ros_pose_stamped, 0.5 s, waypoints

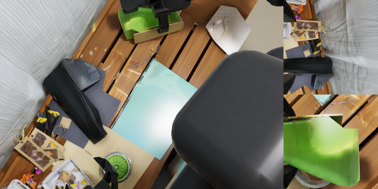R 377 -305 72, -4 7 -100, 80 -60 -8, 81. L 258 222 238, 80 -13 -59, -15 -99 1, 94. Camera 149 90 1193, 10 -14 -99, -80 -60 0
right_pose: {position: {x: 0.3773, y: -0.3047, z: 0.0718}, orientation: {x: -0.894, y: -0.447, z: 0.001, w: 0.042}}
right_gripper: {position: 0.0809}
left_pose: {position: {x: 0.2576, y: 0.2222, z: 0.2381}, orientation: {x: 0.890, y: -0.065, z: 0.450, w: 0.039}}
left_gripper: {position: 0.0944}

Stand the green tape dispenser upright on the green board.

right_pose: {position: {x: 0.3573, y: -0.2860, z: 0.0815}, orientation: {x: -0.843, y: -0.478, z: -0.144, w: -0.198}}
right_gripper: {position: 0.0400}
